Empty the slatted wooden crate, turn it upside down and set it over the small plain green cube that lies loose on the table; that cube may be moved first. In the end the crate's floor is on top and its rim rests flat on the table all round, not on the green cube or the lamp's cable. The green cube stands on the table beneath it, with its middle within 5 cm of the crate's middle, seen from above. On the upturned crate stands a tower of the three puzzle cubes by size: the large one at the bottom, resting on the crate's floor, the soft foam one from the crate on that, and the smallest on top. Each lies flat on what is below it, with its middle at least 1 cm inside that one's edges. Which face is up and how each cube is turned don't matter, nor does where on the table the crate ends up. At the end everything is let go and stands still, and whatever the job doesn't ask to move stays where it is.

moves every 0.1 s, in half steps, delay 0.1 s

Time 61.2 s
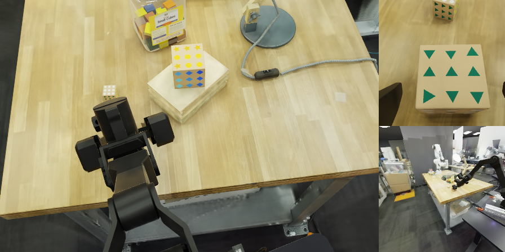C563 R458679337474572565593500537082

R498508507
hold
hold
hold
R500500500500500500460
R500500500500500500460
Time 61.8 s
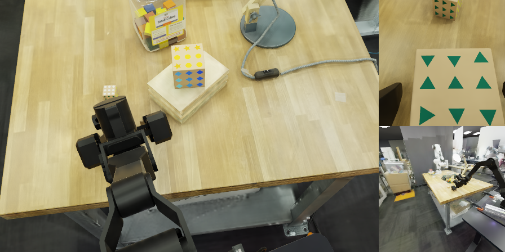C563 R457682339474572565593500537074

R500502500500500500469
R500500500500500500491
R500500500500500500495
R500498500500500500495
R500500500500500500495
R503462489500500500505
R508426479
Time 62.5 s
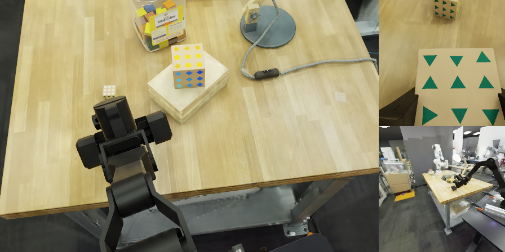C563 R457681338474572564593500537042

R515416458
R521424444
R525432436
R525430436
R525430438
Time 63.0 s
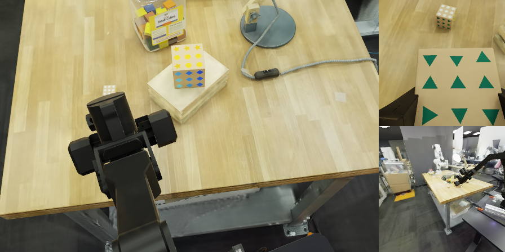C563 R461661327474572565593500537042

R525430438
R514458462
R504486486
hold
hold
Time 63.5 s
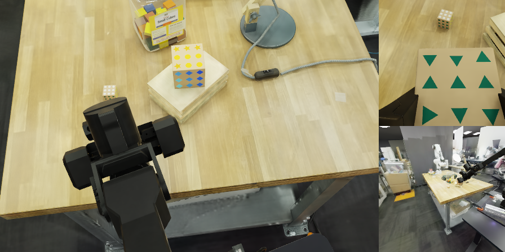C563 R465650318474571565593500537042

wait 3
R502500506
R504494522500504500500
R509486543500506500500
R514482562500508500500
R523480579500512500500
R531482591500514500500
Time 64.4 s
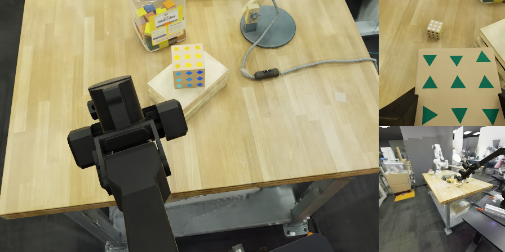C563 R467648328477572566594500533042

R540482599500514500500
R545484601502514499500
R551490600502516499500
R558494596501516502500
R562498588501516502500
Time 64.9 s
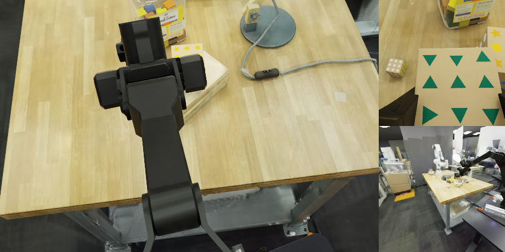C563 R478646352486572568598500520042

R561500578500514500500
R557504564500512500500
R548504550500510500500
R536504535500506500500
R521500523
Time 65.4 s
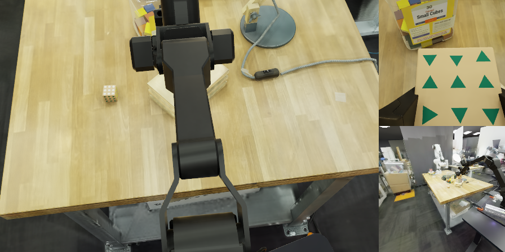C563 R492647369493572569600500509042

R507502508
hold
hold
hold
hold
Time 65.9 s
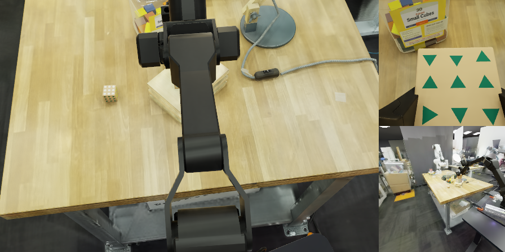C563 R494648371494572569600500508042

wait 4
R500504500
R500504500
R500510500
R500510500
R500510500
R500512500
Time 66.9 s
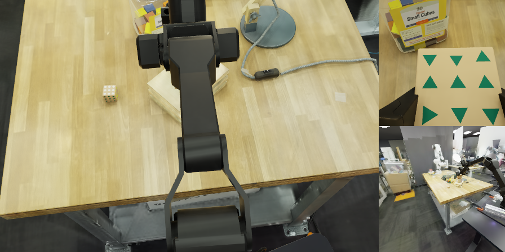C563 R494649371494572570600500508042

R500512500
R500512500
R500510500
R499506498
R499506498
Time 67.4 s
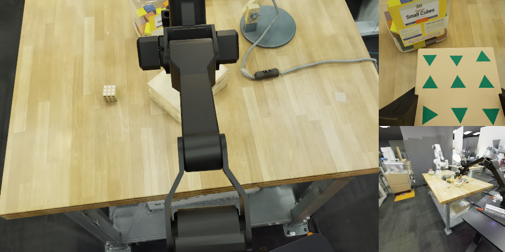C563 R494650371494571570600500508042

R499506498
R499504498
R499506498
R502504499
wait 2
R500502500500502500523
R500500500500502500523
R500498500500502500514
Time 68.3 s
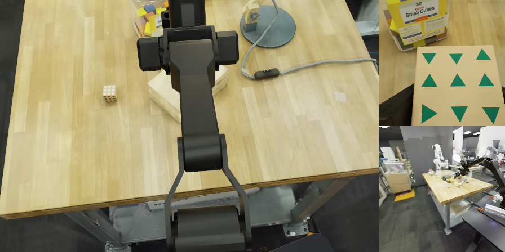C563 R494651371494572569600500509060

R501496502
R503466468
R505434434
R486416431
R463414446502500501500
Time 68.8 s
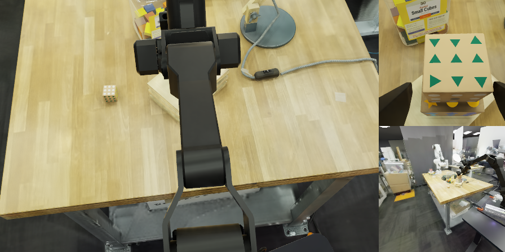C563 R494643363494572569600500508065

R436418467504502501500
R422420484504504501500
R450452494
R485480498
R504504501
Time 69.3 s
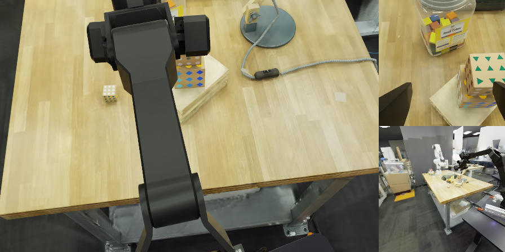C563 R480626357495570571600501507065

hold
hold
hold
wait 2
R492510502
R470540511
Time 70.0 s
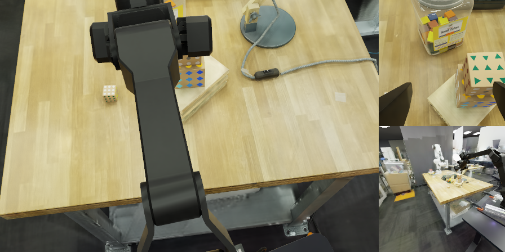C563 R481627357495570571600500507065

R441578518502502499500
R413612517504502501500
R400636509504504501500
R394640496504504501500
R401636482504504501500
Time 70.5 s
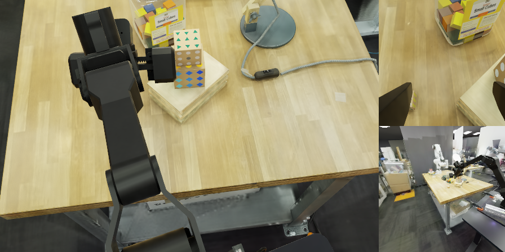C563 R463651360496568573600500505065

R414620471504502501500
R436594469504502501500
R464558477
R487522491
R500504500
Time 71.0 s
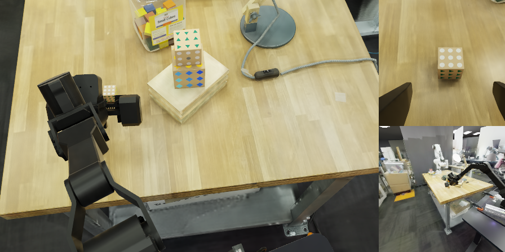C563 R446674353497566575600500504065

hold
hold
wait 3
R497510518
R498538555
R499558580
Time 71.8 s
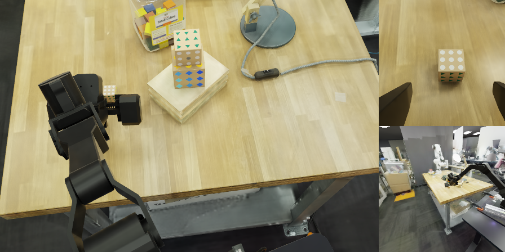C563 R446676356497565576600500503065

R503554568
R503528530
R498506507
R498496501
hold
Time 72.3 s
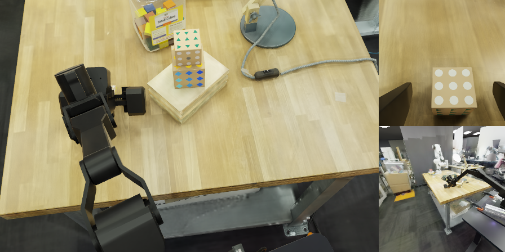C563 R447685366498566575600500503065

hold
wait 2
R498498501502500501460
R498500501502500499460
R501498502500500500461
R500500500500500500482
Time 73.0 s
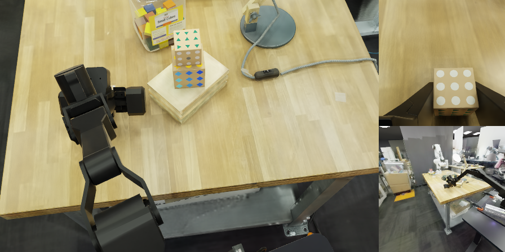C563 R447685366497565576600500503027

R500502500500500500487
R500502500500500500487
R500500500500500500487
R508456485
R513416467
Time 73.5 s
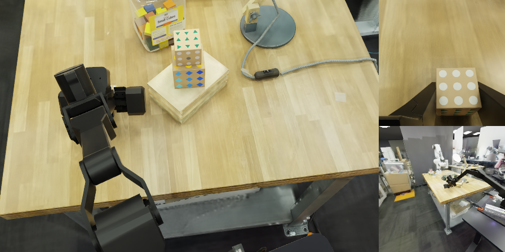C563 R447684365497566575600500503025

R519400446
R526408432
R529418422
R529416422
R528414425
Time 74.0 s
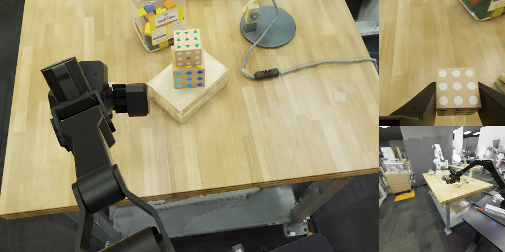C563 R452661351497565576600500504025

R530414424
R530414424
R530414424
R518450455
R506484486
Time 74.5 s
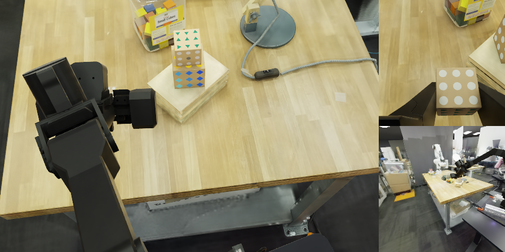C563 R459639334497565576600500504025

hold
hold
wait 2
R503498510
R517494535498500501490
R536488571498498499490
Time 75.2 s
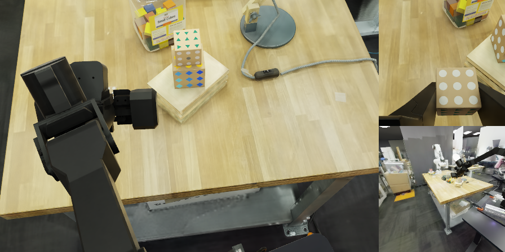C563 R460638334497565576600500503025

R561488599
R582488613500494500490
R599492615500494500490
R609492605502494499490
R605496588
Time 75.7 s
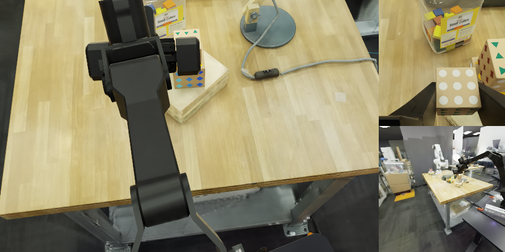C563 R479637360495566575600501506025

R590498565502496499490
R557500537
R524500516
R503500503
hold
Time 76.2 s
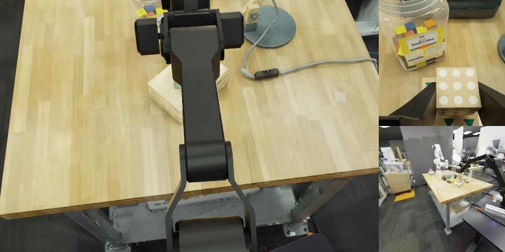C563 R495637371493565575600501508025

hold
hold
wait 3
R500502500
R500506500
R500508500
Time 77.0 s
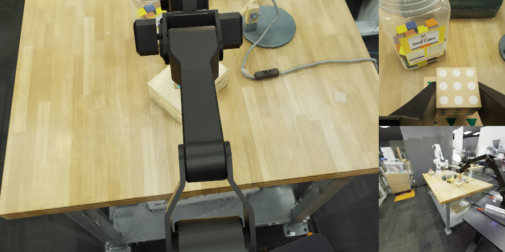C563 R494637371493566575600501508025

R501508502
R500510500
R500510500
R500512500
R501508502
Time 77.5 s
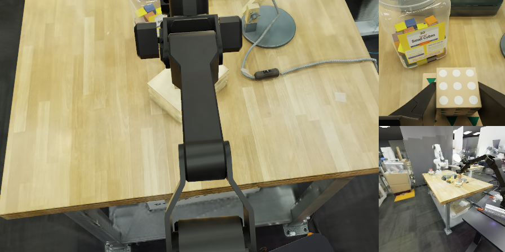C563 R494640371493566575600501508025

R500506500
hold
hold
hold
hold
